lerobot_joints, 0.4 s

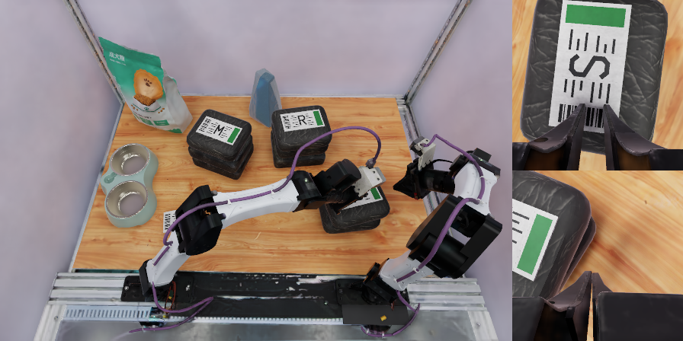R joints -39 90 66 -62 -51 -70, 281 -395 128, 53 56 -63, 60 -78 -19, 0. L joints -68 125 110 -24 -2 4, 233 -236 138, 32 -69 -64, -93 -36 -8, 19. Camera -156 6 947, 51 2 -86, 2 -100 -1
{"right_j1.pos": -39.3, "right_j2.pos": 89.7, "right_j3.pos": 66.2, "right_j4.pos": -61.6, "right_j5.pos": -50.6, "right_j6.pos": -69.6, "right_grip.pos": 0, "left_j1.pos": -67.8, "left_j2.pos": 125.4, "left_j3.pos": 109.6, "left_j4.pos": -24.0, "left_j5.pos": -2.0, "left_j6.pos": 4.4, "left_grip.pos": 22}

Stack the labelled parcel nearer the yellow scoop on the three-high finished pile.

{"right_j1.pos": -39.3, "right_j2.pos": 89.7, "right_j3.pos": 66.2, "right_j4.pos": -61.6, "right_j5.pos": -50.6, "right_j6.pos": -69.6, "right_grip.pos": 0, "left_j1.pos": -64.6, "left_j2.pos": 107.3, "left_j3.pos": 80.8, "left_j4.pos": -3.4, "left_j5.pos": -1.9, "left_j6.pos": -11.3, "left_grip.pos": 0}
